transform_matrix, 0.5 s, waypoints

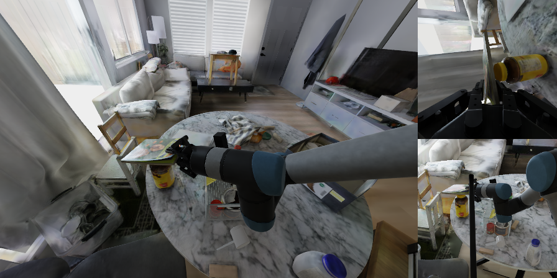R 722 304 216, 87 32 -37, -37 -6 -93, 21. Camera 436 405 517, 59 -50 -63, -61 -79 5
matrix: 0.320 -0.373 0.871 0.722 -0.945 -0.061 0.321 0.304 -0.067 -0.926 -0.372 0.216; gripper: 0.021

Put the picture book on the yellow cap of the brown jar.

matrix: 0.319 -0.377 0.870 0.722 -0.945 -0.058 0.321 0.305 -0.070 -0.924 -0.375 0.198; gripper: 0.000
